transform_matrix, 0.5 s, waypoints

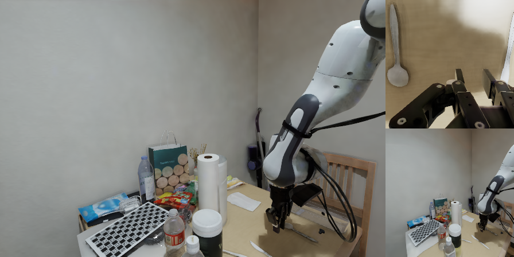R 498 -131 72, 1 0 -100, 2 100 0, 30. Camera 175 471 539, 80 -58 -15, -59 -80 -4
matrix: -1.000 0.023 0.015 0.498 0.023 1.000 0.003 -0.131 -0.015 0.004 -1.000 0.072; gripper: 0.030

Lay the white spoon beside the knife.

matrix: -0.999 0.051 -0.002 0.480 0.051 0.999 0.003 -0.254 0.002 0.003 -1.000 0.082
